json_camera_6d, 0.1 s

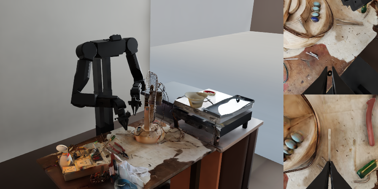R -108 234 1806, 28 96 -6, -83 21 -51, 3. L -54 144 1966, -3 96 -27, -100 -1 7, 8. Camera 904, 0 -94 -34
{"right": {"position": [-0.108, 0.234, 1.806], "rotation": [0.481, -0.191, -0.856, -0.831, 0.214, -0.514], "gripper": 0.003}, "left": {"position": [-0.054, 0.144, 1.966], "rotation": [-0.061, -0.274, -0.960, -0.998, -0.013, 0.067], "gripper": 0.008}}

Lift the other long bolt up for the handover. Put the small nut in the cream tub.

{"right": {"position": [-0.107, 0.206, 1.818], "rotation": [0.577, -0.304, -0.758, -0.699, 0.295, -0.651], "gripper": 0.000}, "left": {"position": [-0.018, 0.074, 1.974], "rotation": [0.003, -0.379, -0.926, -1.000, 0.014, -0.009], "gripper": 0.000}}
